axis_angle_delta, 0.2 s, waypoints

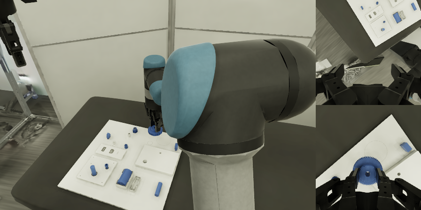R 540 119 92, 0 0 -100, -74 -67 0, 31. L 327 440 465, -1 0 -100, -65 -76 0, 85. Camera -123 -12 700, 79 14 -60, 18 -98 0

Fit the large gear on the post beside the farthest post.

right position: 0.3 5.4 -1.2; rotation: -0.03 -0.83 0.55 0.1; gripper: 0.0
left position: 0.0 0.0 0.0
